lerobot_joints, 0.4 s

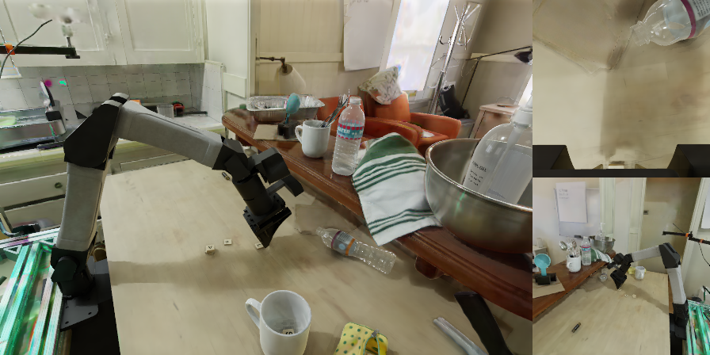R joints -19 111 87 -39 -4 -9, 413 -137 25, 45 -8 -89, -15 -99 1, 35. Camera 125 -590 488, 48 74 -47, 85 -53 3
{"j1.pos": -18.8, "j2.pos": 111.3, "j3.pos": 87.1, "j4.pos": -38.9, "j5.pos": -3.9, "j6.pos": -9.4, "grip.pos": 47}

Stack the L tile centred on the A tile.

{"j1.pos": -19.0, "j2.pos": 111.4, "j3.pos": 85.1, "j4.pos": -38.9, "j5.pos": -4.3, "j6.pos": -9.4, "grip.pos": 47}
